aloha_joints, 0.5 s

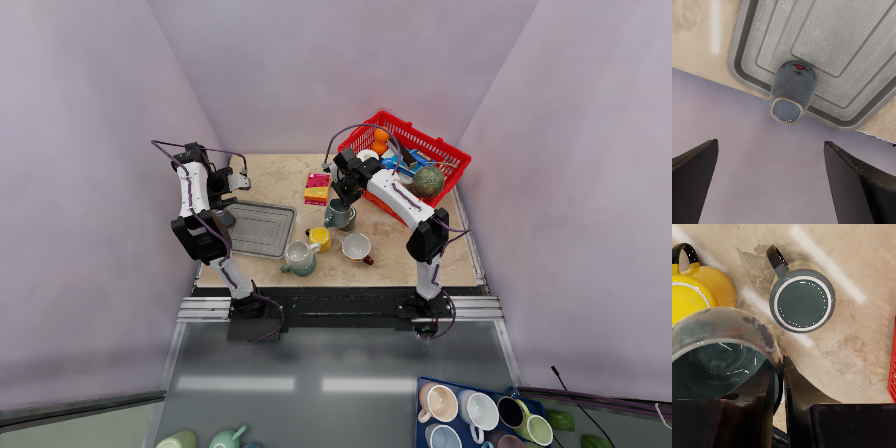R joints 39 114 115 -65 -2 -2, 343 -21 198, 29 29 -91, 66 -75 -3, 8. L joints 21 109 107 -76 10 96, 380 452 192, 24 -9 -97, -95 -24 -22, 86. Camera -164 18 969, 48 0 -88, -1 -100 0
[0.360, 1.898, 1.869, -1.326, 0.171, 1.671, 0.99, 0.674, 1.997, 2.001, -1.134, -0.041, -0.033, 0.10]

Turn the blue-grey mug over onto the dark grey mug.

[0.386, 2.093, 1.958, -1.413, 0.013, 1.780, 1.00, 0.735, 1.938, 1.922, -1.010, 0.150, -0.107, 0.00]
